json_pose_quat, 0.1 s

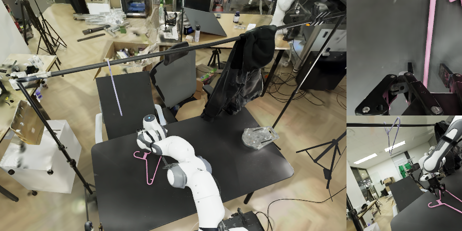R 768 114 12, 0 0 -100, -83 -56 0, 47. Camera -96 239 1380, 62 -20 -76, -30 -96 1
{"arm": {"position": [0.768, 0.114, 0.012], "rotation": [0.002, 0.884, -0.468, 0.001], "gripper": 0.047}}

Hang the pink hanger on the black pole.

{"arm": {"position": [0.768, 0.115, 0.012], "gripper": 0.042}}
